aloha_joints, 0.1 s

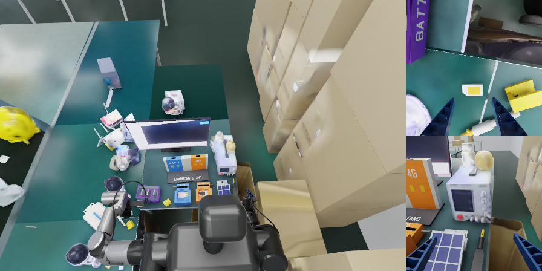R joints 32 -13 8 -114 67 -7 -17, 344 -205 134, 95 17 -26, 18 -98 -1, 101. L joints -11 63 -16 -79 -115 -72 -11, 284 488 39, 1 -1 -100, -98 -20 0, 46. Camera -94 36 1450, 55 -3 -83, -5 -100 0
[-0.190, 1.096, -0.287, -1.382, -2.005, -1.263, -0.197, 0.46, 0.557, -0.222, 0.145, -1.996, 1.174, -0.124, -0.295, 1.00]

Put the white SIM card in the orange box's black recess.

[-0.219, 1.095, -0.323, -1.362, -2.001, -1.261, -0.191, 0.45, 0.557, -0.222, 0.145, -1.996, 1.174, -0.124, -0.295, 1.00]
